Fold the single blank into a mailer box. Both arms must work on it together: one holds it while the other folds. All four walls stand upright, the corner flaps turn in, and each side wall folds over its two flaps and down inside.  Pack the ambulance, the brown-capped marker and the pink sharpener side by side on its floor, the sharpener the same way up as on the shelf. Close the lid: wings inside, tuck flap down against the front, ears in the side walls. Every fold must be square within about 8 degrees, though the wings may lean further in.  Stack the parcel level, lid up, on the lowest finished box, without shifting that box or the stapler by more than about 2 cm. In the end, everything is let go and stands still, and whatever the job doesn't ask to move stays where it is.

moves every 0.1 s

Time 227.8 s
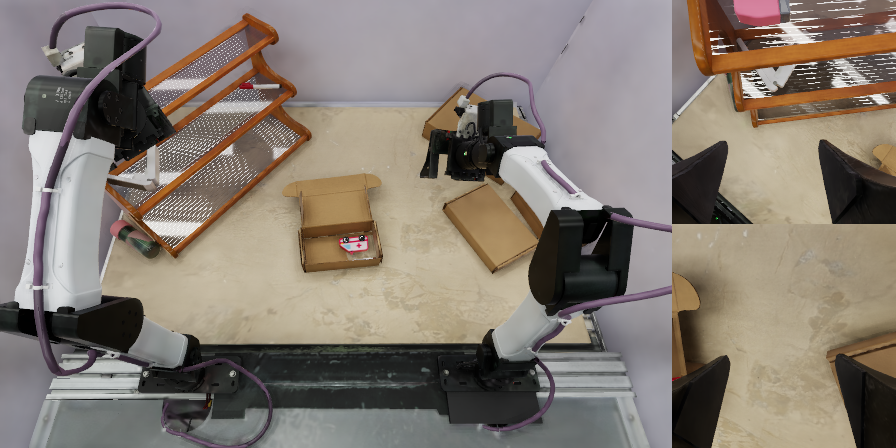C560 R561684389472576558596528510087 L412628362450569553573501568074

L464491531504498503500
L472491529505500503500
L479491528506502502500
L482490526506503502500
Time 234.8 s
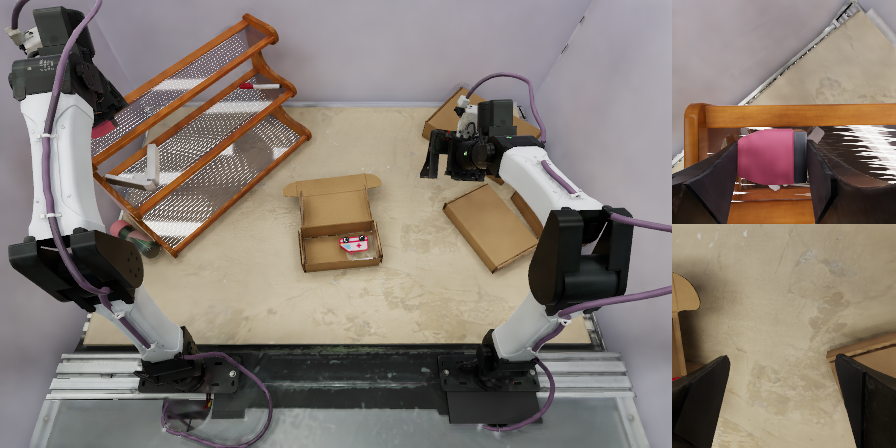C560 R561684389472576558596528510087 L385636386443566550566500575052

L506485498
L515480491
L523481481
L533491471497499500490
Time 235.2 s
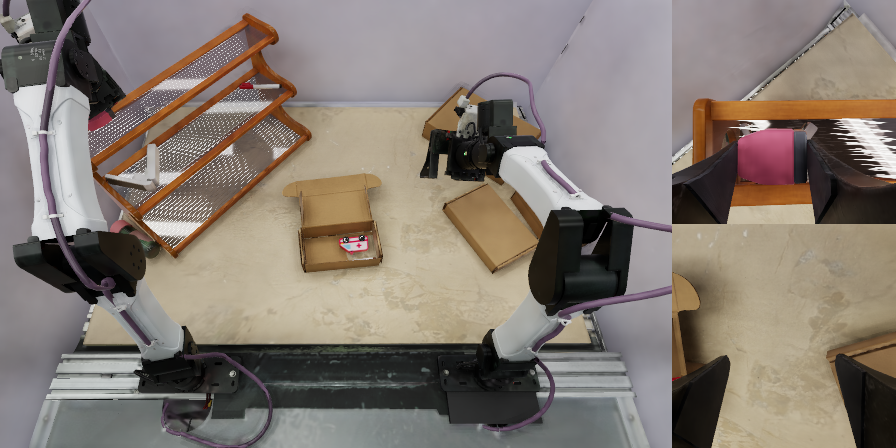C560 R561684389472576558596528510087 L387631386443565551565498576052

L537495464497499501490
L534491460
L533492459500497502490
L533495463501496502490
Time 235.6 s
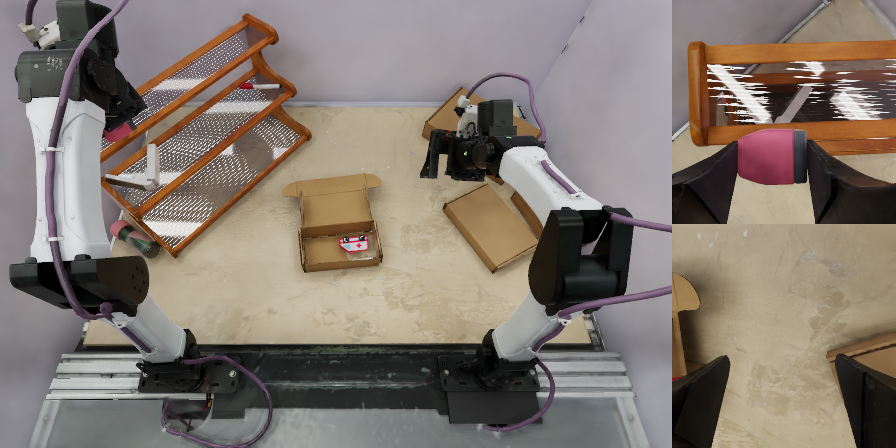C560 R561684389472576558596528510087 L401628376445566551567499574052

L530502469499496502490
L532511473498499502490
L532514476498502502490
L530515478498504502490
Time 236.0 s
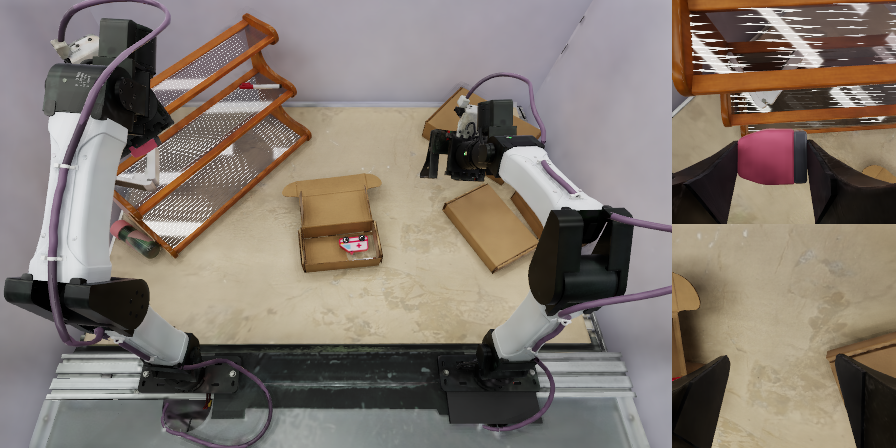C560 R561684389472576558596528510087 L413632369447567552570500572052

L531515483500505502490
L531516487501506502490
L532519491501506503490
L534519495502507502490
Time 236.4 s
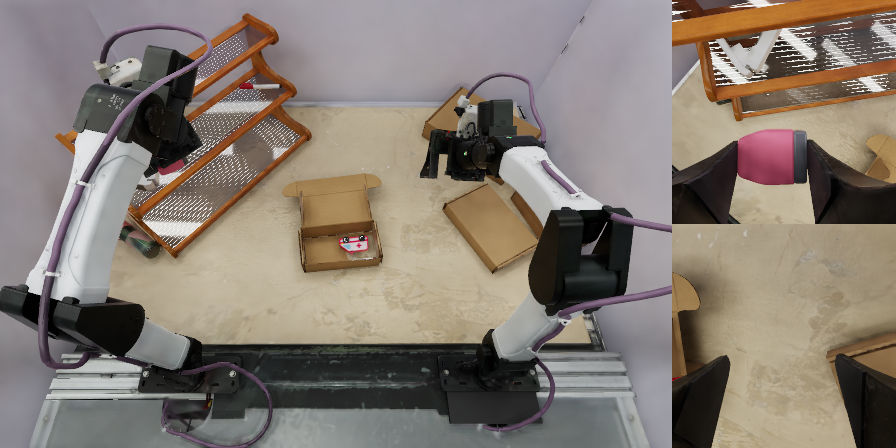C560 R561684389472576558596528510087 L424638365452569554576503564052

L534519498504507502490
L533518498504507501490
L534518498505507501490
L535517499505507501490
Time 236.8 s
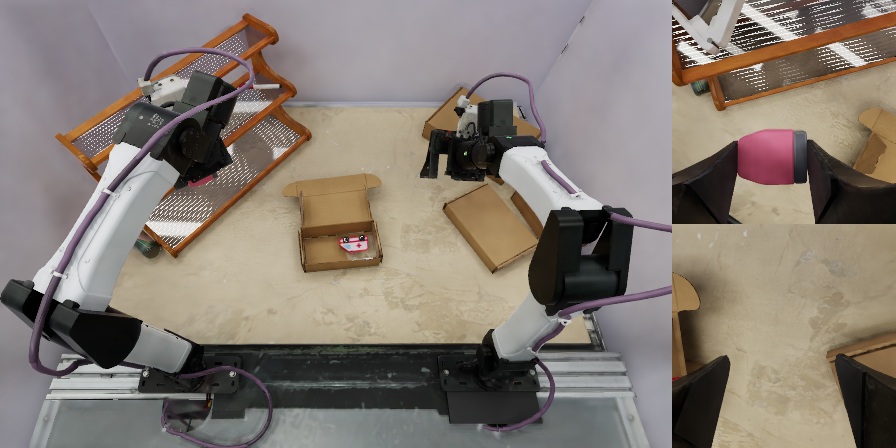C560 R561684389472576558596528510087 L436645363458570558583503556052

L534518499505507501490
L535519499504507501490
L535519499504507500490
L534518499504507500490
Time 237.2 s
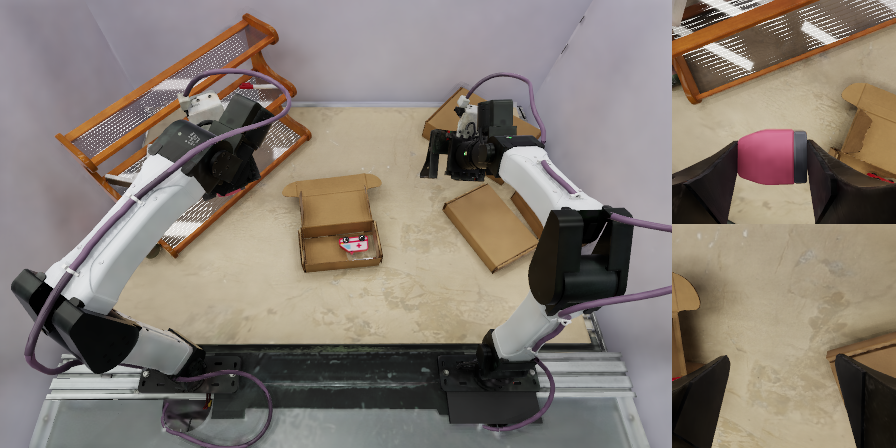C560 R561684389472576558596528510087 L448651362465570562588502547052

L535521499504507501490
L536523499503507501490
L536524500503507502490
L537526501502508502490
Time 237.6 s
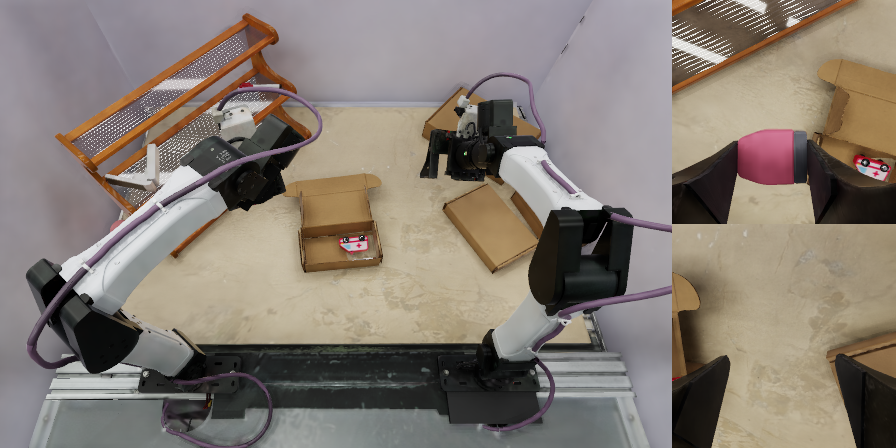C560 R561684389472576558596528510087 L460657360472570566592501538052

L537528501502508502490
L536527500502508502490
L538527500503508501490
L539527499503509501490
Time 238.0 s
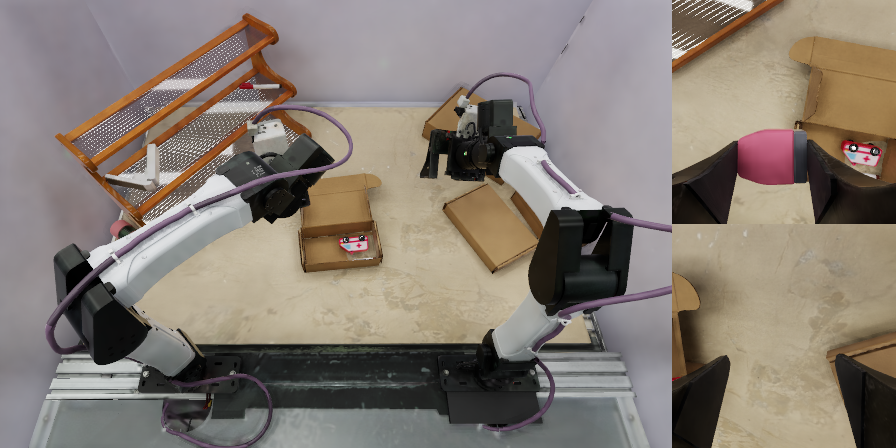C560 R561684389472576558596528510087 L472664359479570568596501528052

L538527499502508501490
L538528499502509501490
L538529499502509501490
L536528498502509501490
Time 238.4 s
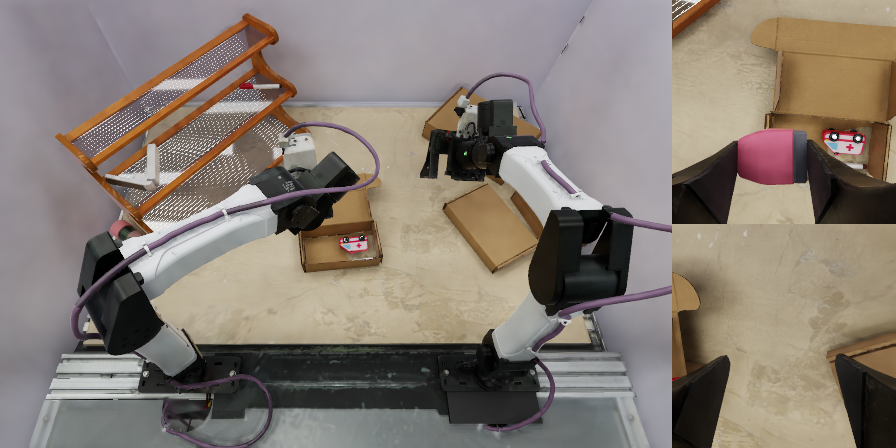C560 R561684389472576558596528510087 L484671358486570570598500520052

L532534498501508501490
L526539498501507501490
L519540498501506502490
L512538498501505502490
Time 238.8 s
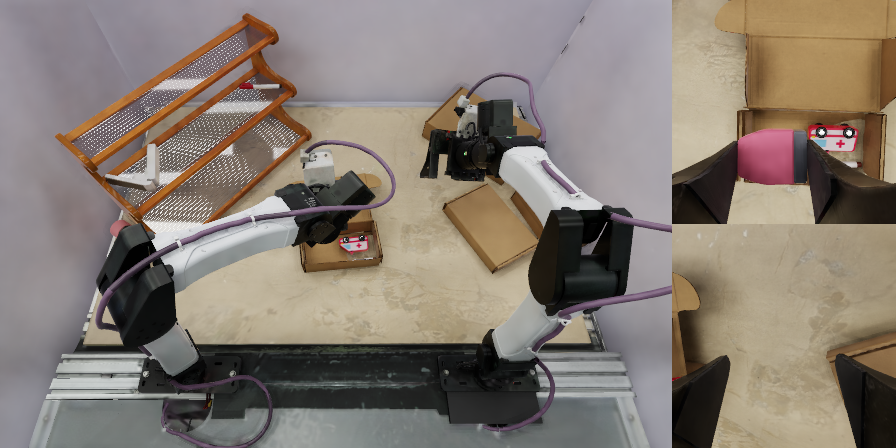C560 R561684389472576558596528510087 L490680358489570570599501515052

L509531499501504501490
L505526500502503500490
L504522499
L503521499
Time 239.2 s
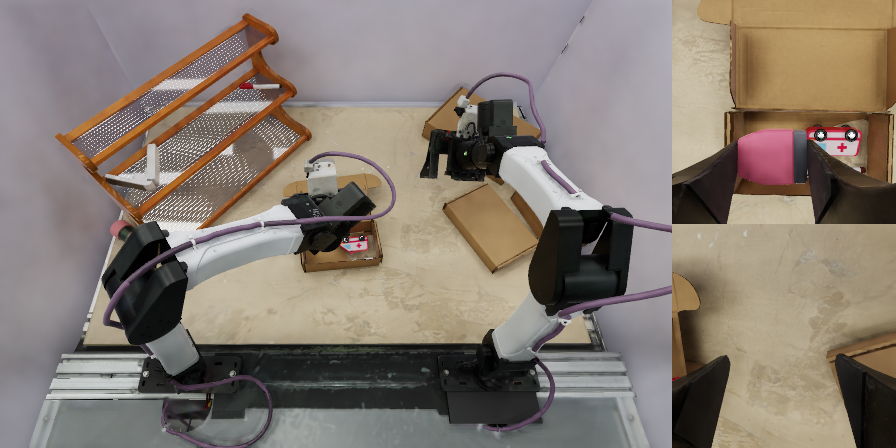C560 R561684389472576558596528510087 L492688358491570571599499514052

L502519498
L501518498
L500518497500502503490
L500518497500502503490
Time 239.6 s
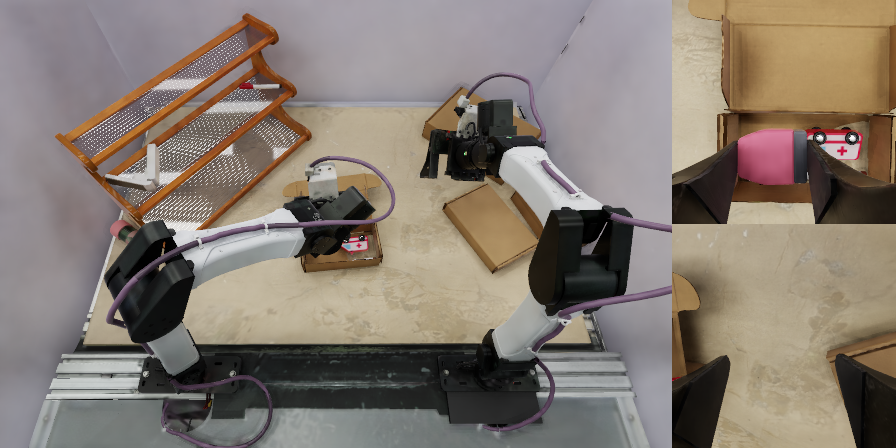C560 R561684389472576558596528510087 L493690358491569572599498513052

L499517497500502503490
L498515496500502503490
L498511496500502503490
L499509496500502503490
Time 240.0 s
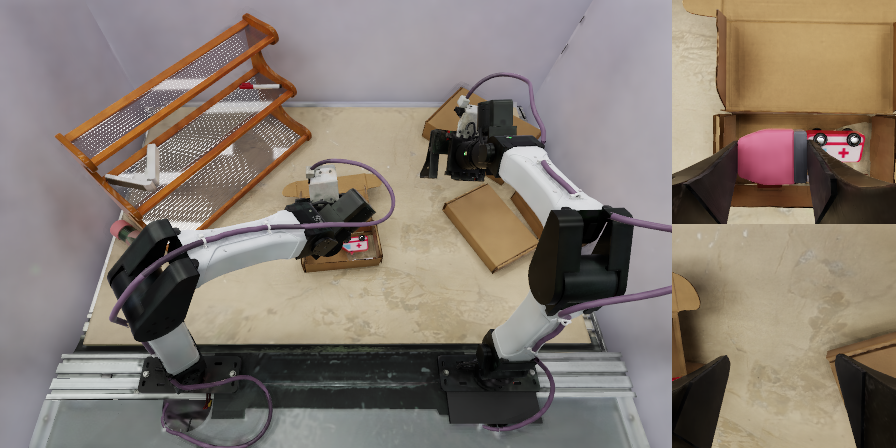C560 R561684389472576558596528510087 L493692359491569572599498513052

L498509496500502503490
L498509496499502503490
L498508496499502503490
L499505497
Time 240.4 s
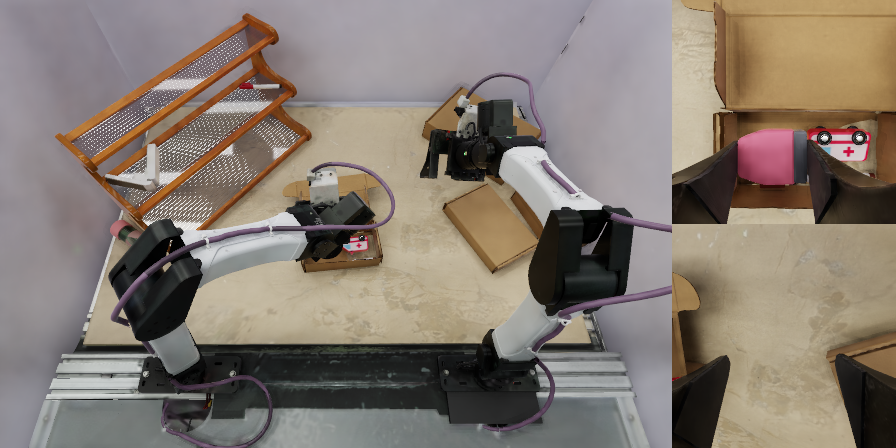C560 R561684389472576558596528510087 L493694358491570571599500512052

L499502498
hold
hold
hold
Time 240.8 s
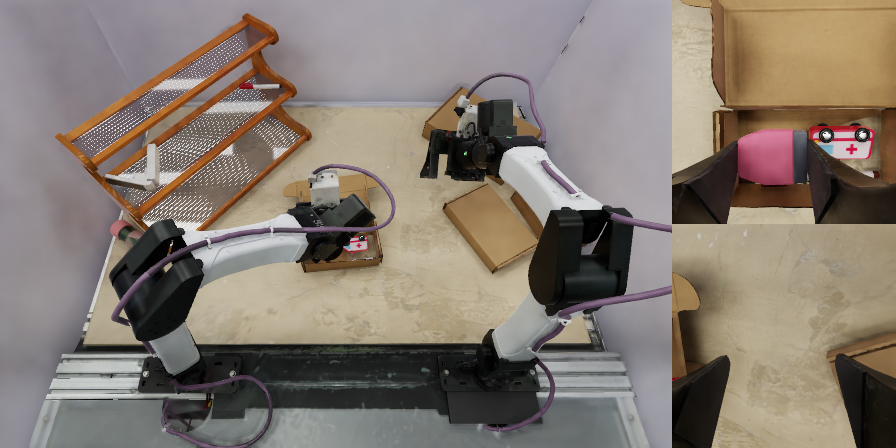C560 R561684389472576558596528510087 L492695357491570571599501511052

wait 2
L500509501500499502490
L500520502500500505490
L500528503500500506490
L499533502500500507490
L499526502501499505490
